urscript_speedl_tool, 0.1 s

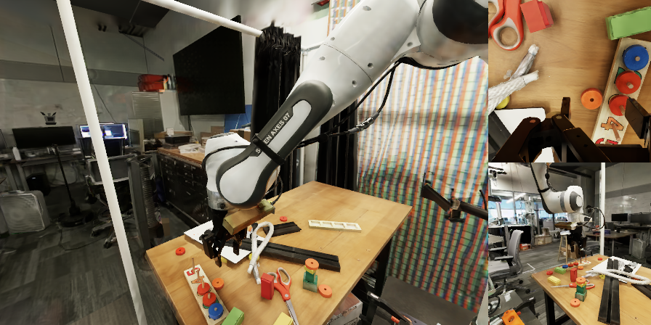R -57 390 475, 0 100 1, -73 0 -68, 56. Camera 511, -1 24 97, 100 3 0

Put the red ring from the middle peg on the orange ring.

speedl(in_tool([-0.046, 0.055, 0.031, 0.00, 0.00, 0.00]), a=5)
rq_move(84)
